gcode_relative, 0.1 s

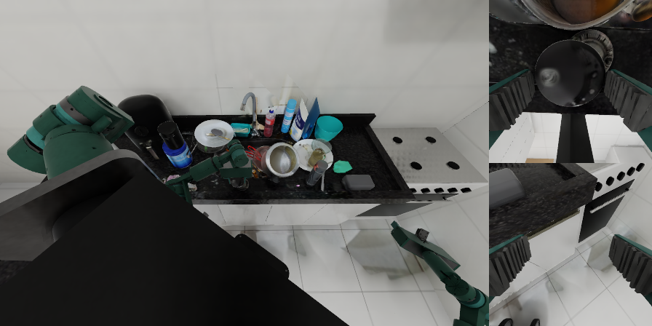R 562 -455 99, 75 2 -66, 2 -100 -1, 80. L 354 306 76, 0 1 -100, 60 -80 0, 70. Base. Head 34 56. Camera 50 45 846, 46 32 -83, 56 -83 -1

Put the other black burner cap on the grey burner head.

T2 G91 G1 X2.6 Y-8.1 Z0.7 A-0.2 B-0.1 C-0.6 S64.2
